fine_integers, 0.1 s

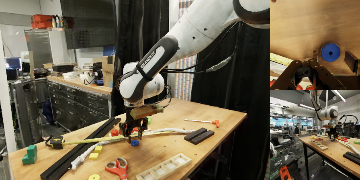R 611 24 24, 1 0 -100, 19 98 0, 50. Camera 122 471 407, 71 -67 -22, -69 -72 -3
61149,2399,2437,2983,31223,29,5032

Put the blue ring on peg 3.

61063,2447,1635,2983,31217,34,5019
